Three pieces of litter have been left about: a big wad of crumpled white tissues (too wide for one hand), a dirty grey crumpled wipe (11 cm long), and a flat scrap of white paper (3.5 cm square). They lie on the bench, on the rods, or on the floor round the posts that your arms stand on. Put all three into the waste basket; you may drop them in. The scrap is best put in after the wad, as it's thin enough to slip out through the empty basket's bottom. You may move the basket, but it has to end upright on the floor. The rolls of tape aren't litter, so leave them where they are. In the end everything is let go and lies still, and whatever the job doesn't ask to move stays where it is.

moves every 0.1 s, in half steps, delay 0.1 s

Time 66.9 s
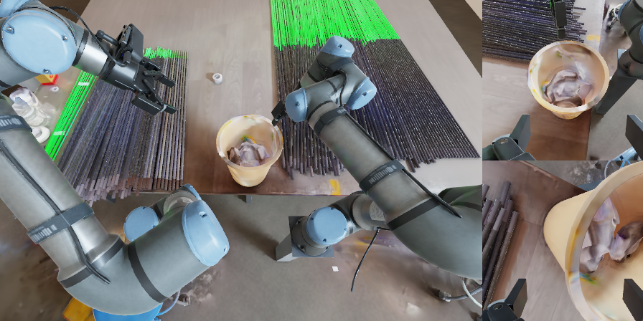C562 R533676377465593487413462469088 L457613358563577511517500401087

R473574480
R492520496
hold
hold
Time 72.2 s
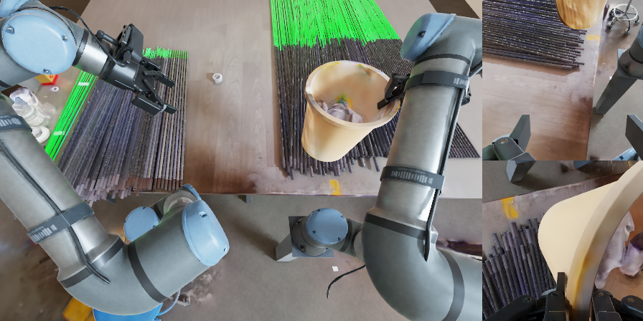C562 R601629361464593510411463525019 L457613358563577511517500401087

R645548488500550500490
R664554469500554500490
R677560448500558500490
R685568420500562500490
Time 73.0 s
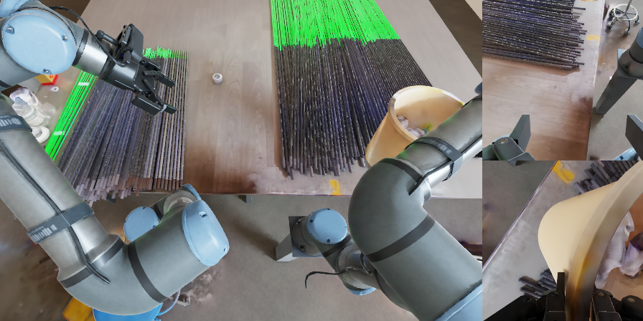C562 R665652334482593532453463580019 L457613358563577511517500401087

R623576308500562502490
R599574305500558502490
R575568308500554500490
R552564321500548500490
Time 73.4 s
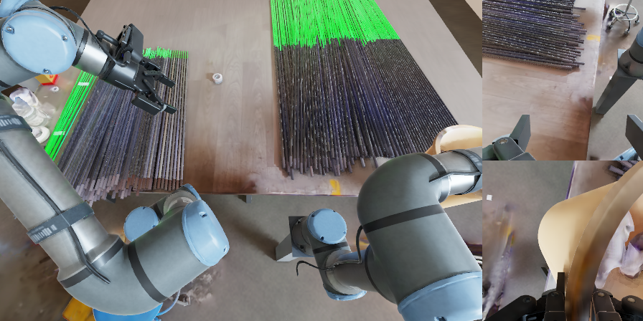C562 R683664303493593537483463591019 L457613358563577511517500401087

R533554338500542500490
R519546365500534500490
R510534398500526500490
R503522438500516500490
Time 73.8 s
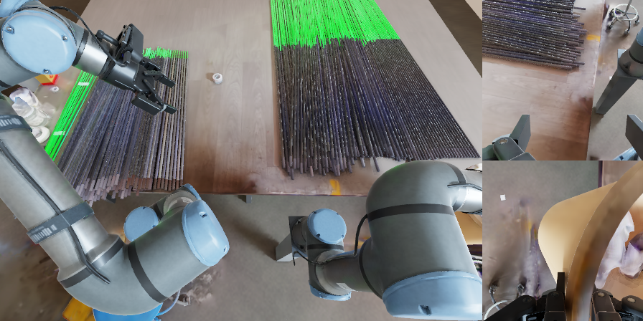C562 R690675273504593537508463593019 L457613358563577511517500401087

R502510472500506500490
R500504492
hold
hold
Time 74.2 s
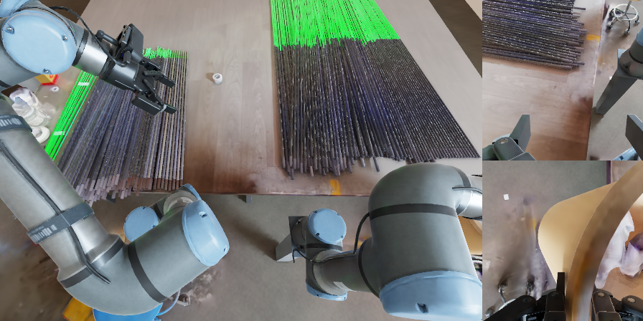C562 R690676270504593537510463592019 L457613358563577511517500401087

hold
R506502498
R520512495500502500490
R545528488500504500490
R569548480500506500490
R590566473500506500490
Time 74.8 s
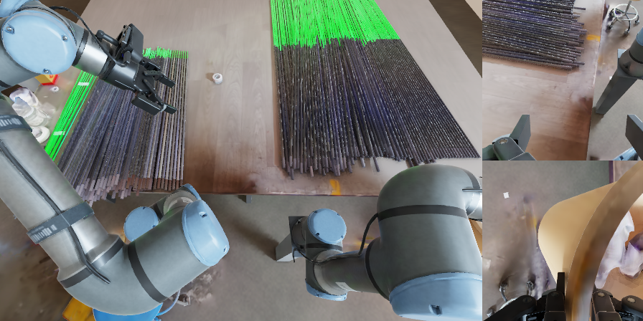C562 R695679268505593537512463592019 L457613358563577511517500401087

R606586468500508500490
R618610462500510500490
R627634457500512500490
R629658451500512500490
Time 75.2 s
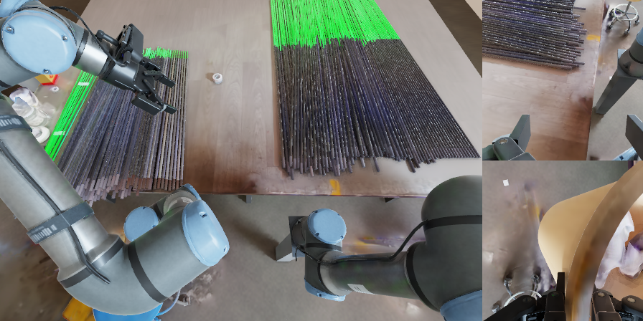C562 R714696262507593537517463591019 L457613358563577511517500401087

R627680447500512500490
R621706443500514500490
R609728442500514500490
R591748441500514500490
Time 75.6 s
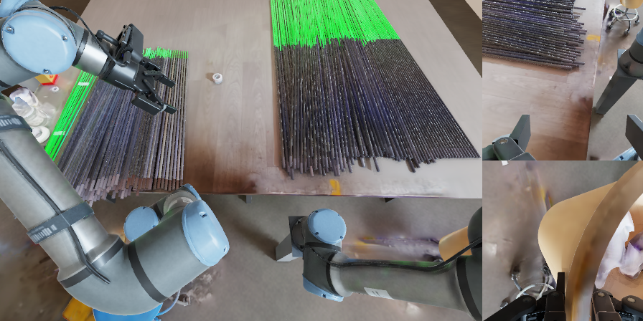C562 R740736251511593536525463589019 L457613358563577511517500401087

R571764444500514500490
R549776445500516502490
R525784449500516502490
R498786456500514500490
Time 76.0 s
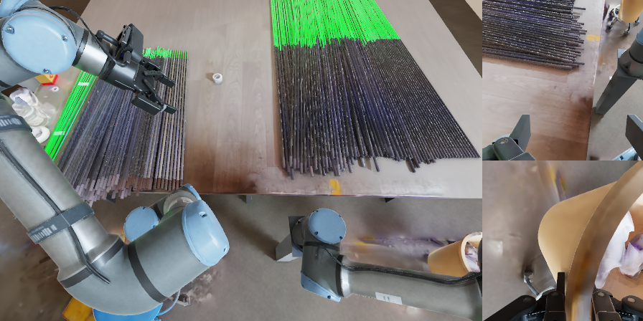C562 R750779242513593535532463587019 L457613358563577511517500401087

R474784463500514500490
R452774469500514500490
R435760476500514500490
R419742485502512500490
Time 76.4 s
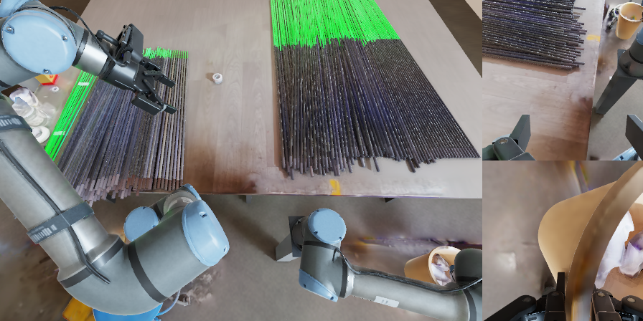C562 R743836235517593533541463583019 L457613358563577511517500401087

R410720493502512500490
R404696499502510500490
R406670503500510500490
R414640505500508500490
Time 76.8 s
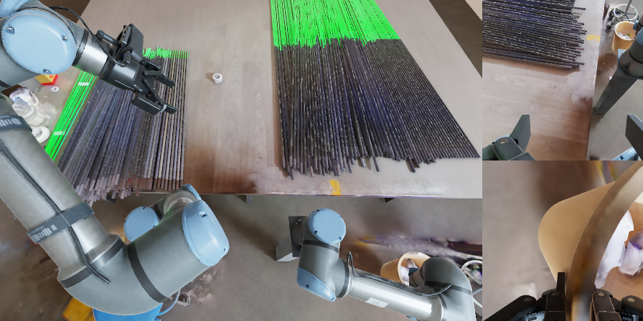C562 R729870234519593533546462580019 L457613358563577511517500401087

R428610506500508500490
R444578505
R466548502
R484520501
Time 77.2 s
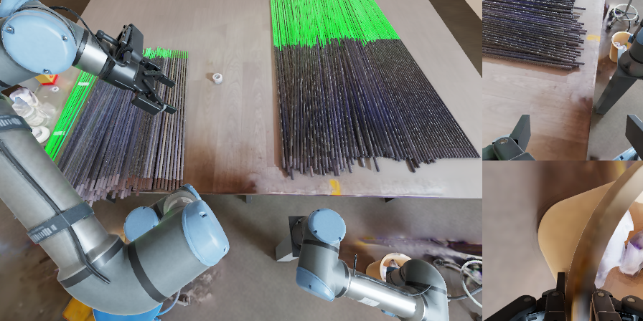C562 R716889235520593532549462578019 L457613358563577511517500401087

R496504500
hold
hold
hold
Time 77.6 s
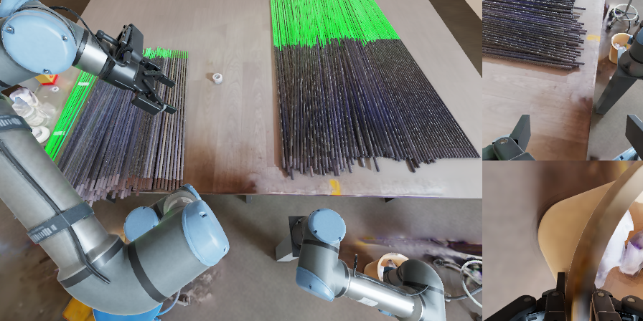C562 R715891235520593532549462578019 L457613358563577511517500401087

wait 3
R502502500
R502504500
R500504500
R496508502
R496510502
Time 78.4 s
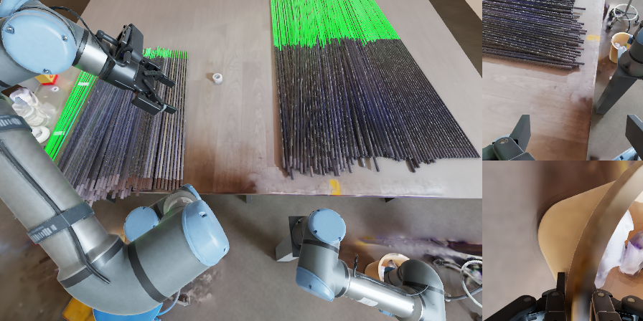C562 R716890235520593532549462579019 L457613358563577511517500401087

R496508502
R494508502
R496508502
R496508502
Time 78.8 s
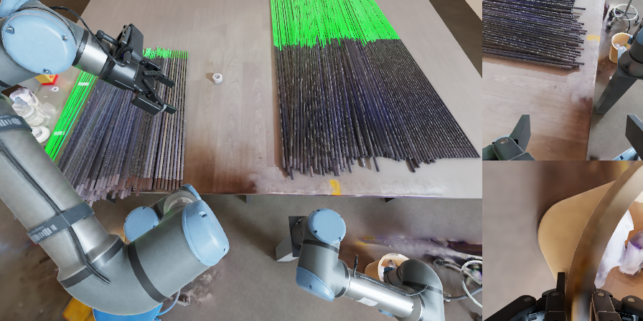C562 R715891235520593532549462579019 L457613358563577511517500401087

R496508502
R496508504
R496508504
R496508502
